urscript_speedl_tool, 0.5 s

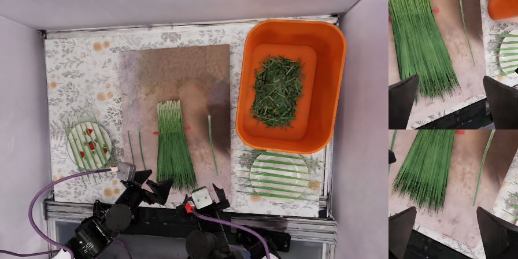R -82 676 -248, -38 66 65, 91 16 37, 87. L -212 671 -202, 41 66 63, 89 -44 -12, 88. Camera 872, -15 99 -8, 99 15 0

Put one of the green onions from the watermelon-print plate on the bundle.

speedl(in_tool([-0.065, 0.201, -0.085, -0.43, -0.02, 0.21]), a=5) # right
rq_move(1) # right
speedl(in_tool([0.042, -0.198, -0.062, 0.39, 0.11, 0.00]), a=5) # left
rq_move(0) # left
